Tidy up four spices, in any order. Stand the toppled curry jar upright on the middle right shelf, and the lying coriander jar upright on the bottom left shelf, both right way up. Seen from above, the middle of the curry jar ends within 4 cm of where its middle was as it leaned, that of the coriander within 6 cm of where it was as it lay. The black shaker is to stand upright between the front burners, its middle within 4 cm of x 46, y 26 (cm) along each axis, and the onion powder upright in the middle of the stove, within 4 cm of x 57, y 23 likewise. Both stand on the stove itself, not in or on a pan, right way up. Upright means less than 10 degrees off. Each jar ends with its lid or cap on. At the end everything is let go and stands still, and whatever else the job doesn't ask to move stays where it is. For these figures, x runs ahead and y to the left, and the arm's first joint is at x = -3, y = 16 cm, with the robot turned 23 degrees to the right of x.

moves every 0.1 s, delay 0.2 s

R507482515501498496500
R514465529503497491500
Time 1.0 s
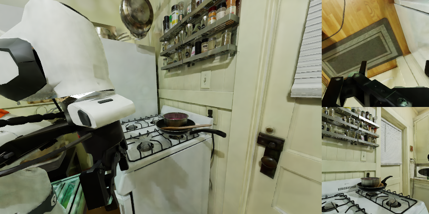C512 R473559297513599502491499600087e348467304

R521448543504496487500
R523438551506496485500
R522434554507496485500
R521435554507495485500
R520436553507495485500
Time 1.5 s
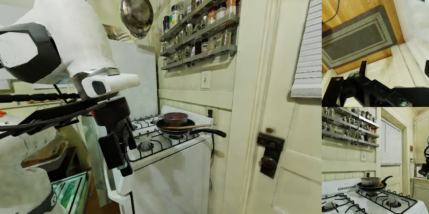C512 R480547307523597504487499599087e345469303

R521437552507495485500
R522438552507496485500
R522438552507496486500
R522438552507496486500
R523438552507495486500
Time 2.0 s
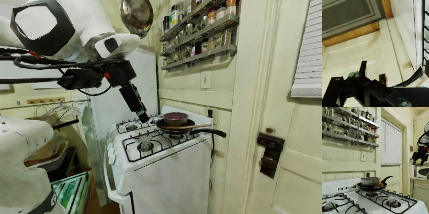C512 R488524326541590512479496598087e343471299

R524439553507495486500
R526440553507495487500
R527440553507495487500
R528440553507495487500
R529440554506495487500
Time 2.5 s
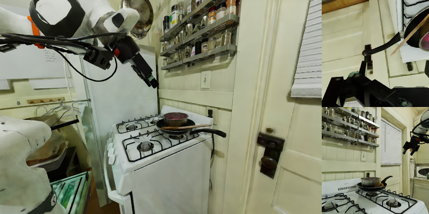C512 R496501344557580521472495596087e345470298

R528440554506495488500
R529439554506495488500
R529439554507495488500
R529439554507494487500
R529439554507494487500
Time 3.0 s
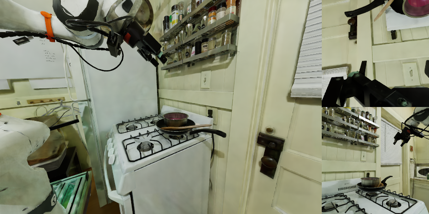C512 R504479362569567529465496593087e353465300

R529439555507494487500
R529439555506495487500
R530438555506495487500
R530438554506495487500
R531438553506495487500
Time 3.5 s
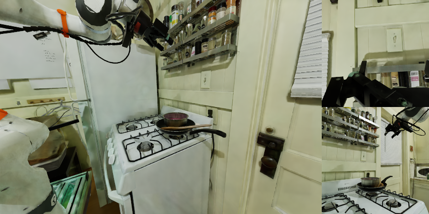C512 R513457381577551538457497590087e363461305

R532437552505495487500
R533437552505495486500
R533436552505495486500
R527454538504497490500
R520472523502499494500
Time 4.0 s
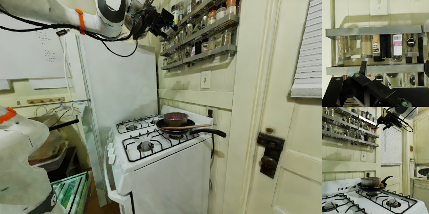C512 R521435399581535547450499587087e376457312

R514485511501500497500
R508491504
R505493501
R504494500
R503496500
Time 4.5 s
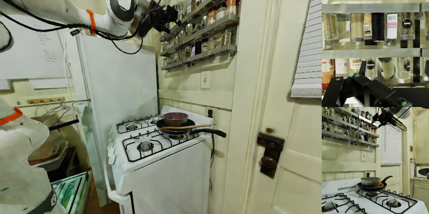C512 R526427407582529550448499585087e385457316

R503499500
R503500500
hold
hold
hold
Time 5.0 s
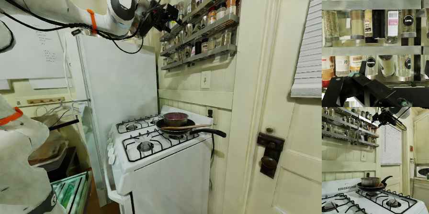C512 R526426407582528549449500586087e386457316

hold
hold
R512498506501496498487
R525496513502492497487
R529496516502490497490
R537495522502488497486
